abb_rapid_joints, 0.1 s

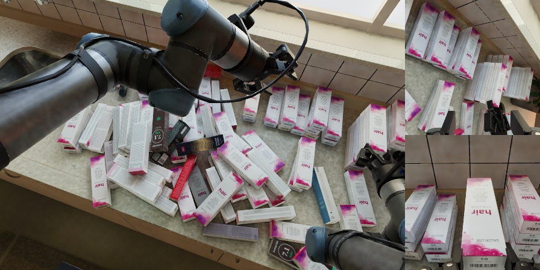R joints -78 -117 -133 41 81 5, 627 -349 137, 88 2 -47, 2 -100 0, 45. L joints -93 -99 -102 -40 51 -39, 605 -32 321, 37 -65 -67, 27 -61 74, 62. Camera 153 11 791, 47 16 -87, 33 -94 1
T_ROB_R: MoveAbsJ [-77.8,-117.2,-133.5,40.8,80.9,5.0], vmax, fine, tool0;
T_ROB_R: g_MoveTo 44.6;
T_ROB_L: MoveAbsJ [-93.4,-99.0,-102.1,-39.8,51.2,-39.2], vmax, fine, tool0;
T_ROB_L: g_MoveTo 62.4;

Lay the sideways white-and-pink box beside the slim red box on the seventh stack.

T_ROB_R: MoveAbsJ [-77.9,-117.5,-133.3,41.1,81.2,5.2], vmax, fine, tool0;
T_ROB_R: g_MoveTo 57.9;
T_ROB_L: g_MoveTo 62.1;
